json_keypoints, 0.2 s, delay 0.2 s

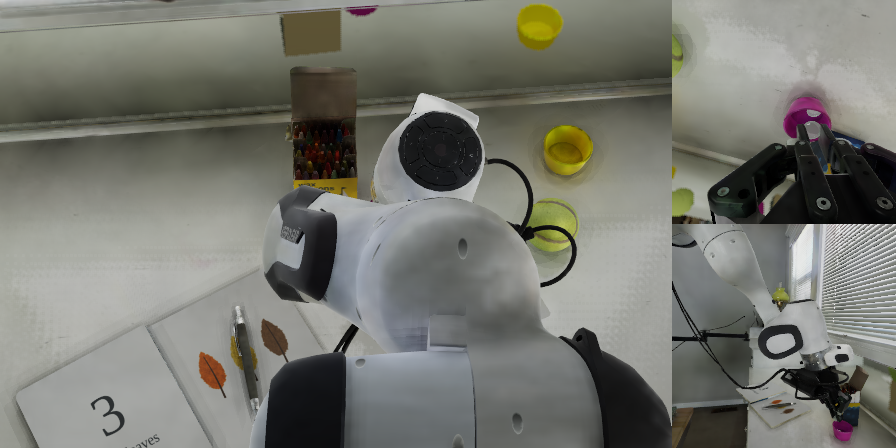R 613 -105 75, 37 -1 -93, -25 96 -10, 17. Camera 8 50 1149, 49 -7 -87, -14 -99 0
{"arm": {"points": [569.3, -104.1, 186.9, 618.2, -122.7, 77.3, 608.8, -86.7, 73.4]}}

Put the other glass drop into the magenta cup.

{"arm": {"points": [590.4, -100.8, 174.7, 640.1, -110.4, 65.4, 635.1, -91.1, 63.3]}}
